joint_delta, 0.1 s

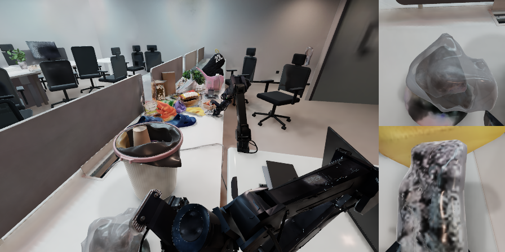R joints -77 130 91 -32 -37 -59, 205 -757 12, 61 -12 -79, -20 -98 0, 37. L joints 32 46 42 -29 33 19, 280 361 223, 87 -10 -49, -11 -99 1, 87. Camera 148 523 599, 18 -86 -49, -98 -21 0

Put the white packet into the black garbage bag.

R502501498493505500463 L500500500500500500501
